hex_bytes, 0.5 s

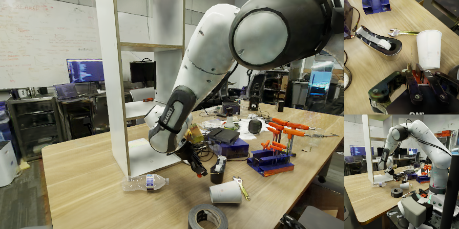R 133 439 637, 64 77 3, 4 0 -100, 11. Camera 536, 0 28 96, 100 0 0

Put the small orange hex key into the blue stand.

7FE8017FE800800800FF3
